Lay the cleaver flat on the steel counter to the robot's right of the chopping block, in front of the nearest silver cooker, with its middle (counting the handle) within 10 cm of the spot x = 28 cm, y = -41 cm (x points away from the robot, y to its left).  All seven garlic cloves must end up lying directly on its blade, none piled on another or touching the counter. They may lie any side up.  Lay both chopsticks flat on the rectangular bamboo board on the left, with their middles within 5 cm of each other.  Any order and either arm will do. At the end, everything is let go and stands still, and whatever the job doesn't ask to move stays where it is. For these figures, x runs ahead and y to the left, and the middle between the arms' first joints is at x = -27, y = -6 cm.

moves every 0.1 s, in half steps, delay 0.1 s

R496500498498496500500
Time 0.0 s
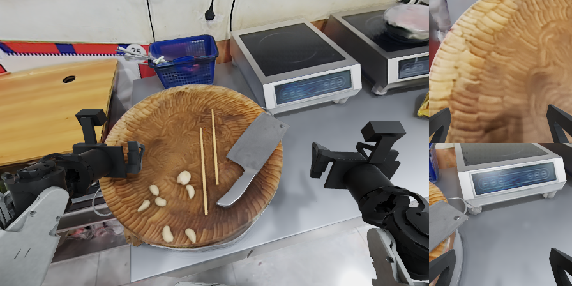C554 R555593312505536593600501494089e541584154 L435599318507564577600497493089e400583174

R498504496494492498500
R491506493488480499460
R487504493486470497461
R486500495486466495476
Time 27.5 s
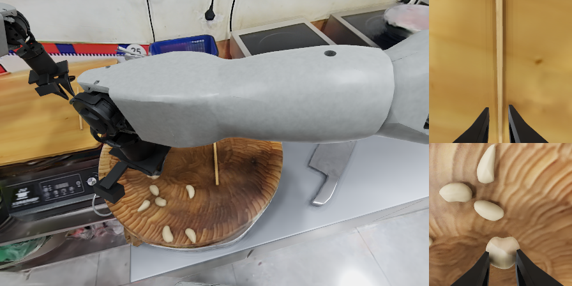C554 R454602303498600503409497542024e562542286 L370603375500600500410500457018e355515272

R502496504 L496478500
R504502502 L498478500
R504502502 L498482500
L498488502
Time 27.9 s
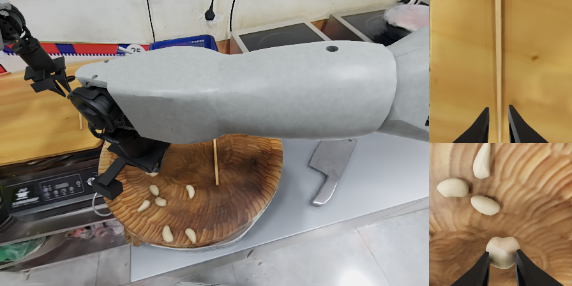C554 R454601304497600504410496543024e562541287 L370600375500600500410500457018e355514272

L498494500
hold
hold
hold
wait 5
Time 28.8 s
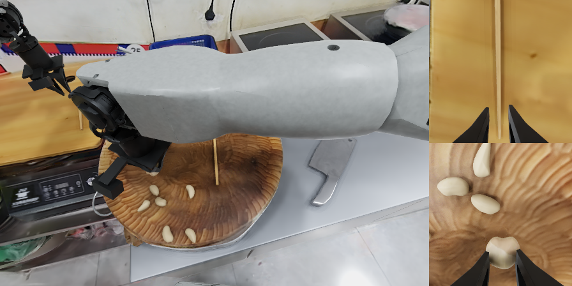C554 R454601305497600504410496543024e563541287 L370599375500600500410501457018e354514271

hold
R510500503 L508494497
R518500505 L514486495
R543500509500498498500 L533476490500500500509
R559498512500496498500 L547470485500500500509
R573500515 L563476479500502500505
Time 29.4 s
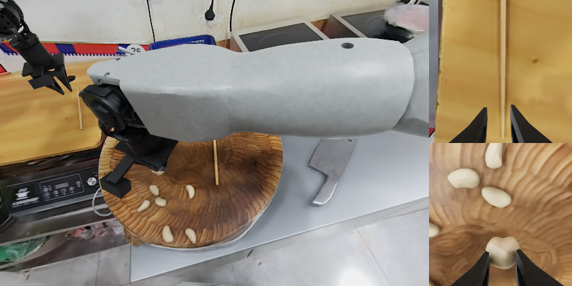C554 R459601305498600504409496542024e567541286 L374596373500600500410500457024e353513270

R577500516498498500500 L566488475502504500500
R577500516498496498500 L570498473502506500500
R577500516 L566502469500508500500
R575498517 L566504469498508502500
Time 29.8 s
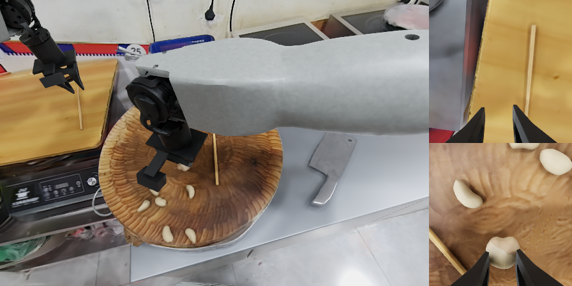C554 R475601308499600502408498540024e581538282 L389593368500600501408501460026e352511269

R575498513500498500500 L568504469498506502500
R575498515500496500500 L570506471500508500500
R575498517 L570506471500508500500
R575498515500498498500e556494466 L568506469500508500500
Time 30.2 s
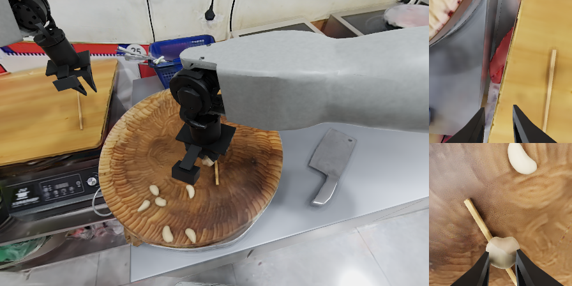C554 R488601311499600502407498538024e591535278 L400591363500600502407500464026e352511269

R577498514498498498500e554496464 L570508469500508502500
R575500513498498500500 L574508467498508502500
R577506508498498498500 L572510467498508500500
R577506508498496498500 L572510469500508500500
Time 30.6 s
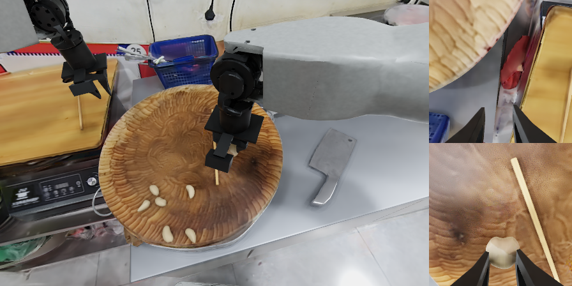C554 R504600315499600502407498536024e603532272 L415591358499600502405500469026e353513271

R575502511 L570510467500508502500e517524509
R575500513500498498500 L572510465498508502500e519526511
R577498514 L575516462498508500500
R573496515500496500500e541490461 L574510467498508500500
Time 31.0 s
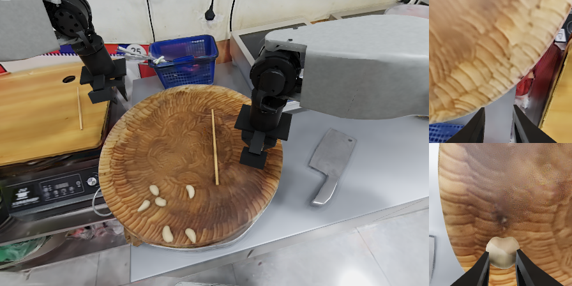C554 R518600317499600501406499534024e612529265 L429592351499600502404499473026e356516273

R575498515e539492459 L572506469500508500500
R575502513500498498500 L572506471500508500500
R577508510 L572510467500508502500
R575514511498498498500 L572510467498508502500
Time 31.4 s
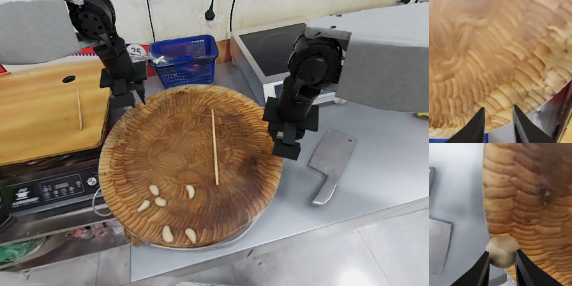C554 R531599319499600501405499531024e620526258 L442591347499600503402499478026e361518277

R577518514500498498500 L574510467498510500500
R577526514500498498500 L574508467500510500500
R573532511498498498500 L574508467500508500500
R569540509498498496500 L574510465500508502500
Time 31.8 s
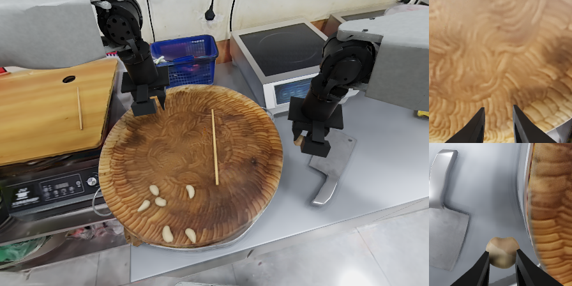C554 R545603323499600501404499529024e624524253 L456591341499600503401499483026e367520282

R565548507e510516471 L574508467500508502500
R557556506e506520473 L574508467500508500500
R554564500 L574508467500508500500
R554562502 L572510467498508502500
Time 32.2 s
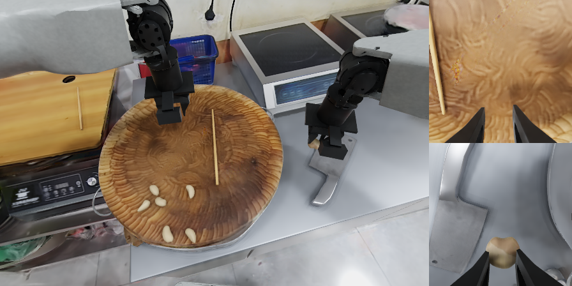C554 R555611325500600501404499528024e626526249 L469591336498600504401499487026e374522286

R552560504 L572512467498510502500
R550560502 L572524467500510500500
R546560501 L568534467500508500500
R538556499 L556544470498506502500
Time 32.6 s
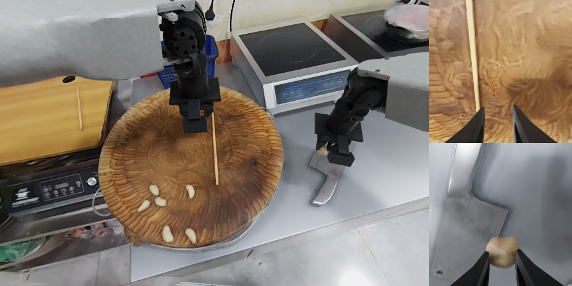C554 R565623327500600501404499528024e627528246 L484593330498600504400498494026e383526291

R530554500 L548546474498506502500
R512548499 L525530488
R504544498 L510514493
R490538497 L498506498
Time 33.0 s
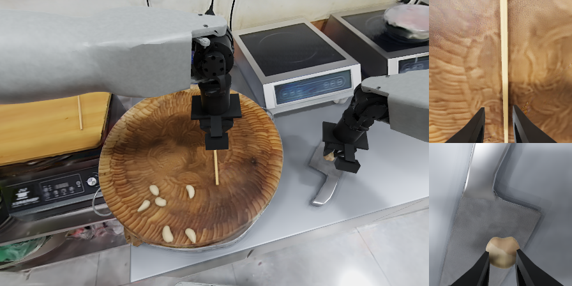C554 R573632327501600500405501530024e626530245 L491599326498600503400498498026e390529293

R480532497 L496506500
R482524497 L500504500
R486516499e490520499
R486510499500496500517e492516499 Le500510494
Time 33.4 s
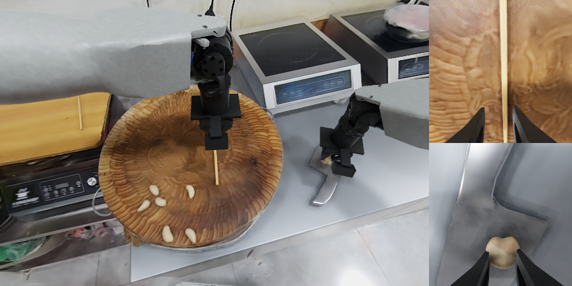C554 R572635327501600500405501530024e625532246 L491599327497600504400497497026e389529293

R486512495498496500517 Le498510494
R486508497498496500511 L500504496
R484504501
R486494501
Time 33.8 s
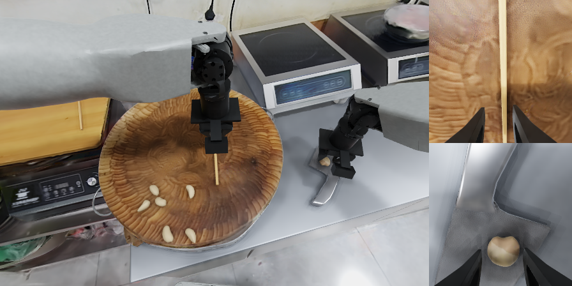C554 R571636326500600500404500529039e625533245 L490600325497600503400497497026e389531292

R490482501
R494464500
R494454500
R498454504
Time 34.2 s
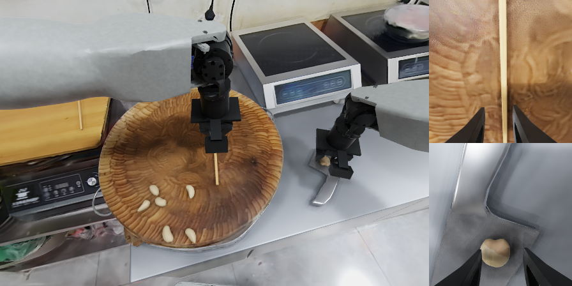C554 R567633325500600499404501527039e625533246 L490600326497600503400497497026e389531292

R510462505
R510474499
R504478498
R502480498
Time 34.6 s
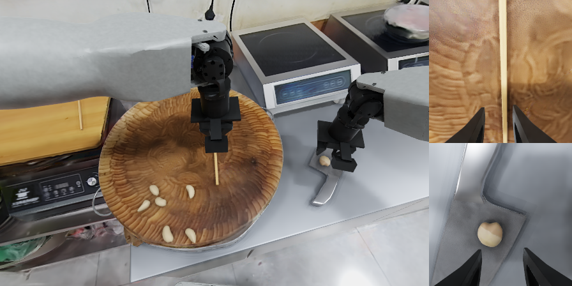C554 R567627326501600499404501527039e626530246 L490600326497600503400497497026e389531292

R504482500
R506482502
R504482502
R504482500
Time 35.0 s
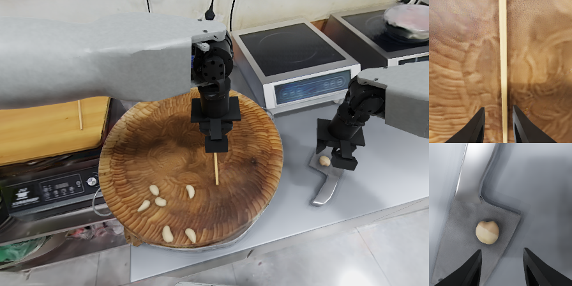C554 R566624326501600499404501526039e626530246 L490600326497600503400497497026e389531292

R506488502
R510492501
R512496499
R512496499
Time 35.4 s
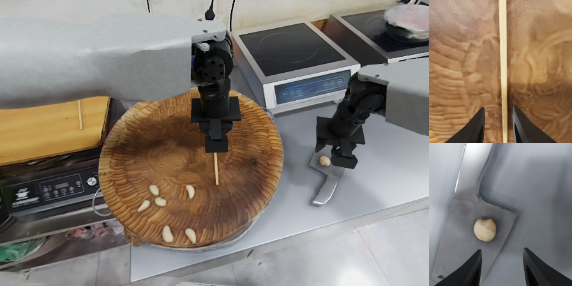C554 R566623326500600499404501526039e626529246 L490600326497600503400497497026e389531292

R510496499
R510496499
R508498501
R504498502
hold
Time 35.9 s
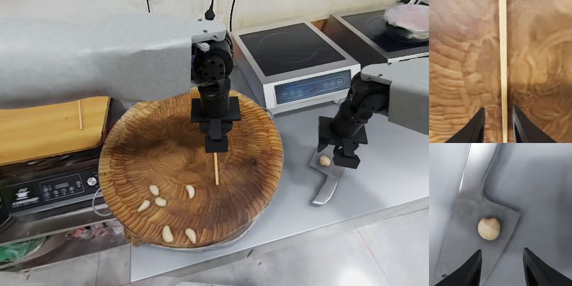C554 R567623326501600499404501527039e627529245 L490600326497600503400497497026e389531292

hold
L496510500
L492518503
L490536503500498498500
L490548501
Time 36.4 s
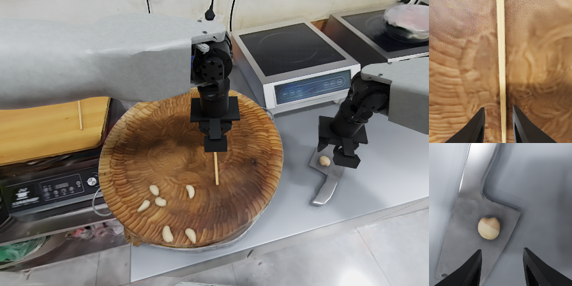C554 R567623326501600499404501527039e627529245 L490602327498600504400498497026e389532291

L490542497
L493532492e501526486
L500520496500500500493e501524488
L501518492500500498493
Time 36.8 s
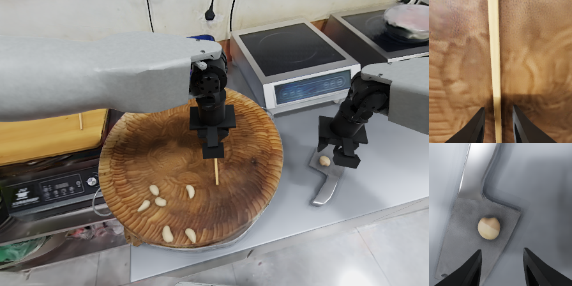C554 R567623326501600499404501527039e627529245 L489608327498600504400498497025e389534290

L502512494498500500477
L498510496498500500481
L500508496498500500494
L498506496
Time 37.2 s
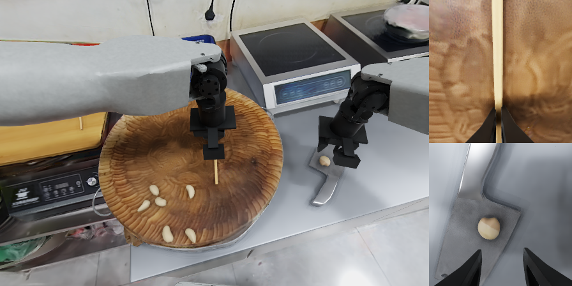C554 R567623326501600499404501527039e627529245 L489609328498600504400498496005e389536289

L500506496
L500506496
L500498496
L500490496
L500472496
L500458496
L502456500
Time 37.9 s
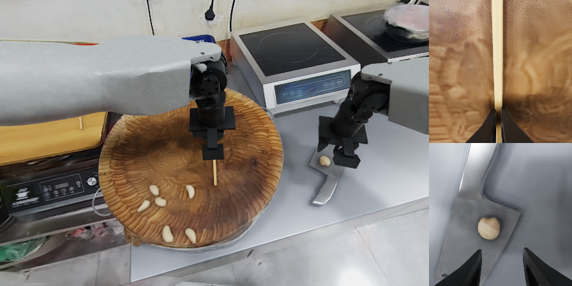C554 R567623326501600499404501527039e627529245 L488607326497600503400497497005e389535289

L502460506
L500480502
L500496498
hold
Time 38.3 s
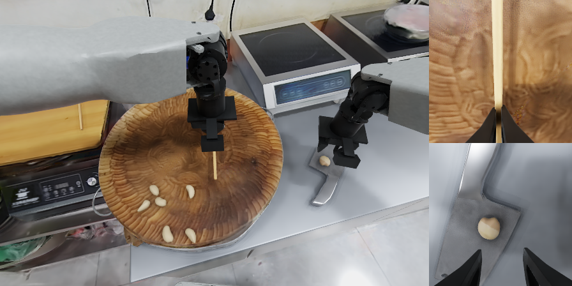C554 R567623326501600499404501527039e627529245 L489601327498600504400498497005e388533290

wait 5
R488490495 L492496503
R475480492 L484494505
R459466487 L465490513
R453458487 L449486518
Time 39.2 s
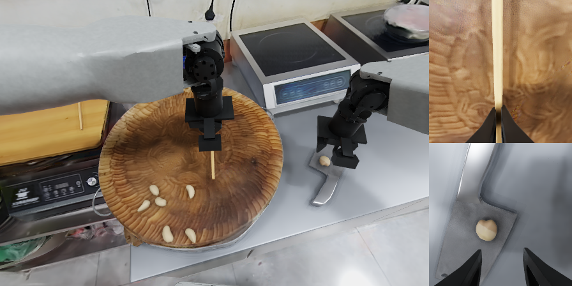C554 R564620325501600499404502527039e627528246 L486601327498600503400498496005e386532289

R447454486502496502500 L438486525
R445452484 L432488529
R461468487 L455492519502498500496
R461472489502492502500 L453496517500494500496
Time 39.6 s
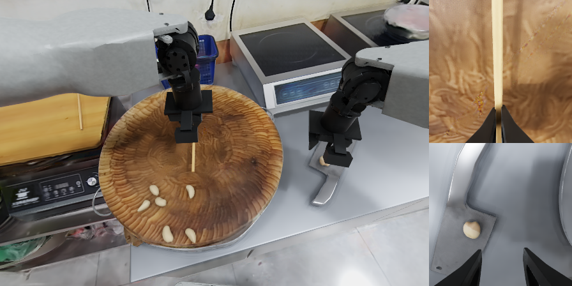C554 R554611321500600500403501526039e627527247 L473599332496600503400497495005e378529286

R457470487502486500500 L445498520500494498496
R447466484502484500500 L436498525500492498496
R443468484500486502500 L426498527500492500496
R441474484500486502500 L420500528500492502496
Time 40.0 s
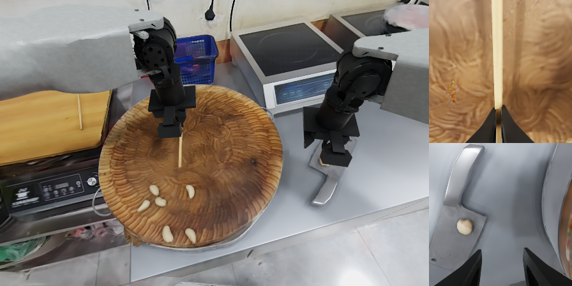C554 R549605319502600500402502520039e626526248 L463598335498600503400498492005e371526282

R437478485500484502500e481516517 L424498528500492500496
R435482485502484502500e479520518 L430496529500490500496
R433488483502486504500 L428496529500490500496
R434498475498486502500 L428498529500492500496
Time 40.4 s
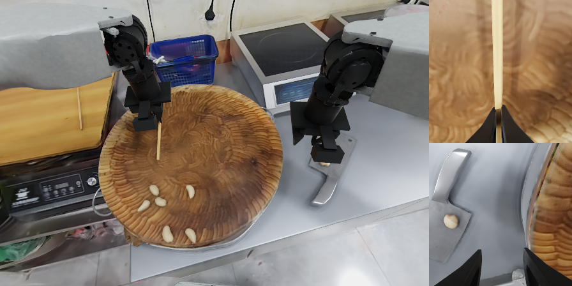C554 R540599318501600502401501512039e624527251 L451599340497600502401498487005e365524278

R436500475498484502500 L428498527500492500496
R434500479500484502500 L428498527500492500496
R434500479502486502500 L428496527500492498496
R434502479502486502500 L428496527500492498496
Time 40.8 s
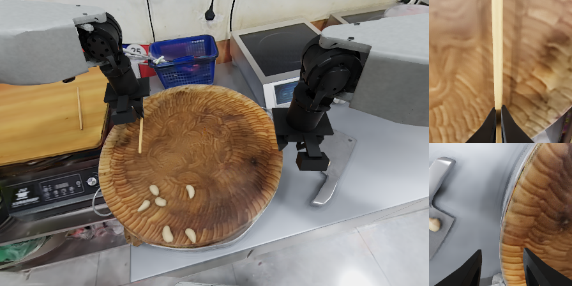C554 R530599313501600502400500503039e620529255 L436599345498600501402498481005e359521273

R434502479500486502500 L426498527500492500496
R434504479500484502500 L428498527500492500496
R434504477500484502500 L430496527500492500496
R434502477500486502500 L430496527500492500496
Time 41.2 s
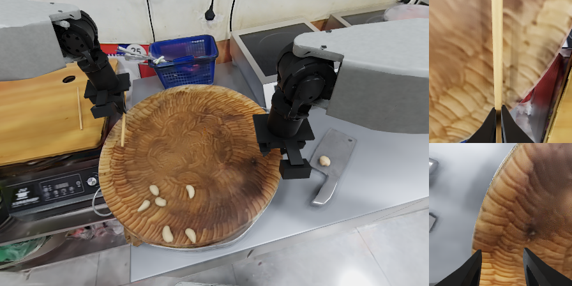C554 R521599311500600503400500496039e616532259 L423599350498600501403498477005e355519270

R434504477500486502500 L430496527500490500496
R434504477500484502500 L430498527500490500496
R434504475500484502500 L430498527500492498496
R434502475500486502500 L428496527500492498496
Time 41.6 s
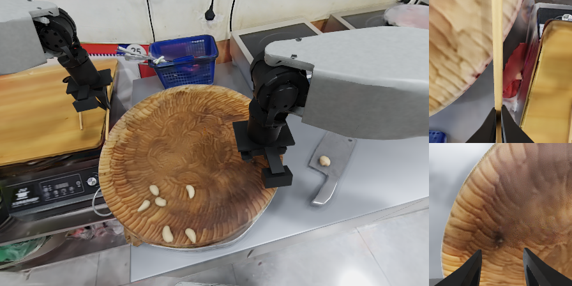C554 R511599307499600503401500488039e611534263 L410599355498600500404498471005e352518267

R434502475500486502500 L428496527500492500496
R434502475500484502500 L428496527500492500496
R434504475500484502500e458508531 L432498527500492500496
R434504475500484502500e456508531 L430500527500492500496
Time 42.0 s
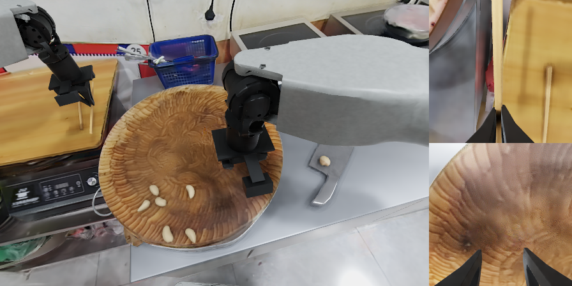C554 R500600302499600502402500479039e604537268 L394599360499600499406499465005e351516266

R436500479502486502500 L430500527502492500496
R435494485504486502500 L430504527502492500496
R435496483502486502500 L430510527500492500496
R434496481500486502500 L434520525498492500496
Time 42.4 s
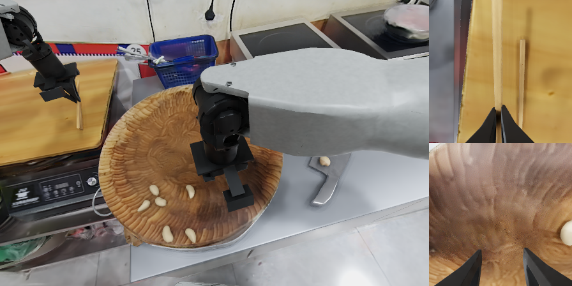C554 R490600298498600503404499471039e597539272 L380600365500600500409500459005e351516265

R438500480500486502500 L437526523500494500496
R457500485502490502500 L469520514
R463500489502492502500 L480524507
R467500488500494500500 L484532507
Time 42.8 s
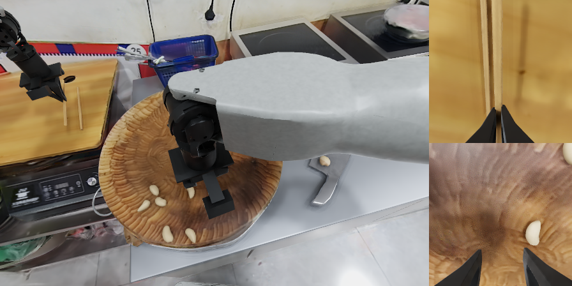C554 R483600296497600503406499465039e591541275 L369602369499600501410500456005e351517266

R465502487 L480534507
R467500488500494502500 L478528504
R471500488 L486522503
R477502490 L490520503e507494514
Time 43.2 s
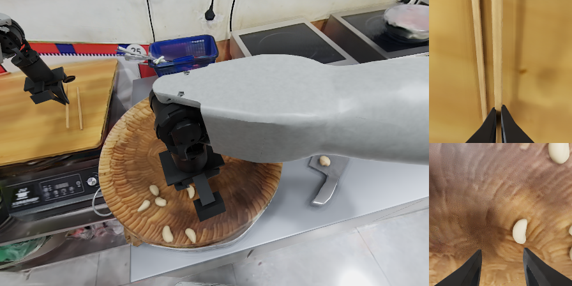C554 R479600295497600504407499463039e587541277 L365607371500600501410500456005e354519268

R477502490 L494520500e507490514
R477502490 L494514502
R477502490 L497502514
R477500490 L495504512
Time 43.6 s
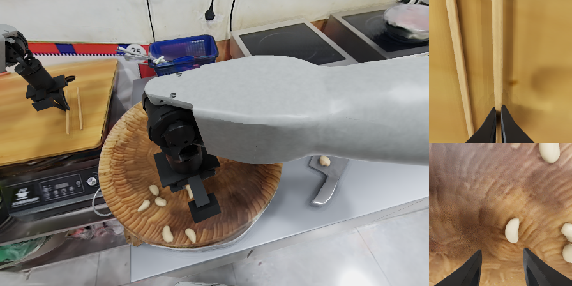C554 R477600295497600504407499462039e586542277 L364612370500600499410499456005e354519269

R479502491 L496508504
R483502493 L498506500
R487502493
R489502493
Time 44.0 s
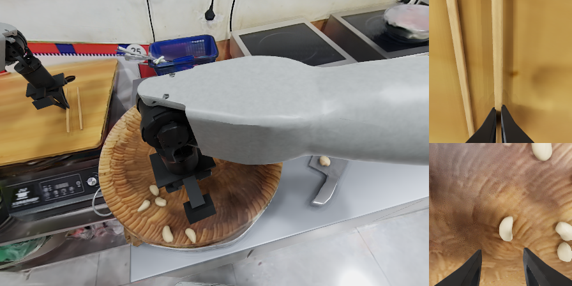C554 R475599295497600504407499462039e584542278 L363612371500600500410500456005e355519270

R489502493
R491502493 L504502500
R496502496 L502502500
hold
hold
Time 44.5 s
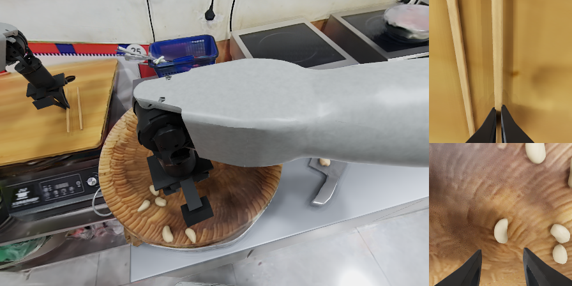C554 R474600294497600504408499462039e583543278 L363612371500600500410500456005e355519270

hold
R500510498500502500500 L500506500
R502520496 L500510500
R502536496500504500500 L502516500
R502546496500506500500 L502520498
R502536498 L500522498
